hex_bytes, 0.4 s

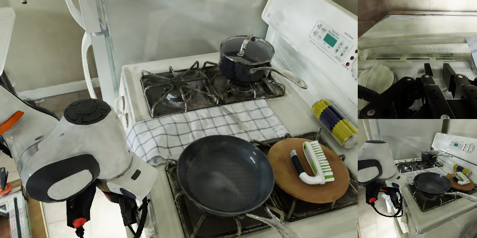R -106 648 358, 10 99 3, -26 0 97, 23. Camera 603, 0 69 73, 100 0 0

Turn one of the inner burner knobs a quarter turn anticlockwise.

85592563E800800800BF8
